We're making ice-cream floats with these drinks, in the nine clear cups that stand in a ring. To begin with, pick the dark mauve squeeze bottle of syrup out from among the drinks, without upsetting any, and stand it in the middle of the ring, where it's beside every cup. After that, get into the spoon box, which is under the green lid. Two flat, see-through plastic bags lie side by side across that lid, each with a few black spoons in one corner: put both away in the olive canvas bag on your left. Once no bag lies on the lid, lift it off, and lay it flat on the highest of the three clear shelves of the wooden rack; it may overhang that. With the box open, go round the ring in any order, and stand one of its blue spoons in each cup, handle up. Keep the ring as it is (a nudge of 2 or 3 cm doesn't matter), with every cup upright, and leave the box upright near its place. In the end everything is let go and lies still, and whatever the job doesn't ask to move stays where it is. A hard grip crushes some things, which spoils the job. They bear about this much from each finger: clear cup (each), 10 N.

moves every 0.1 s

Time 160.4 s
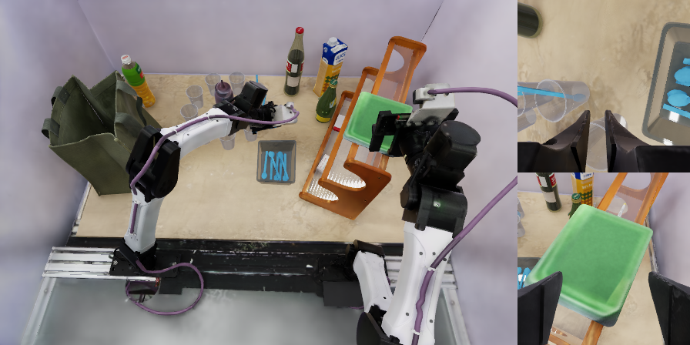C563 R579631349506523597600491496091 L509698399557570543511545411015

L510488467503524516500
L509492466502524517500
L508494466502524517500
L507494467502524517500
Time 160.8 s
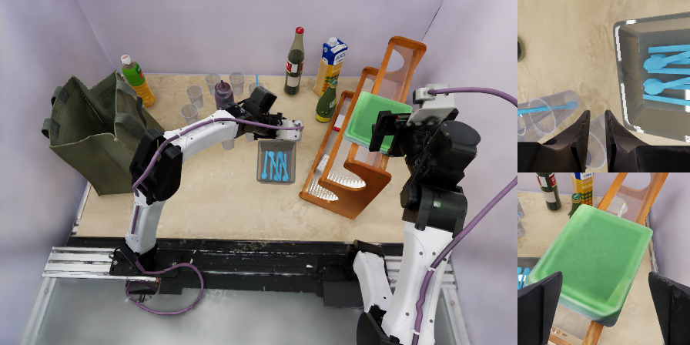C563 R579631349506523597600491496091 L512699391553578533484547413015

L506497468502524517500
L504500468501524518500
L503503469501523519500
L502505470501523520500
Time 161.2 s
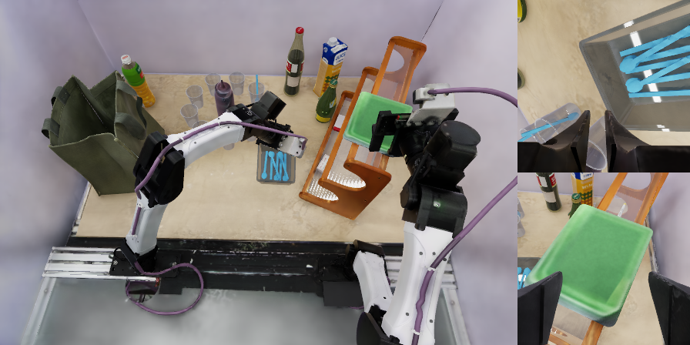C563 R579631349506523597600491496091 L515699383549584524459546421015

L499509471501523520500
L497511472501523521500
L494511474502523521500
L494509477502522521500
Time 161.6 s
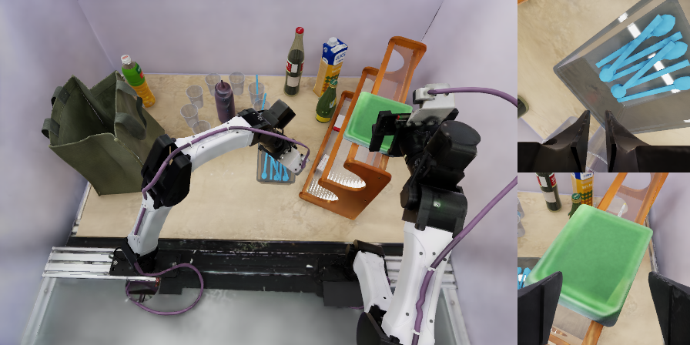C563 R579631349506523597600491496091 L516703376539590516436540434015

L494509478502523521500
L494509479502523522500
L492510481502522521500
L490510483501520520500
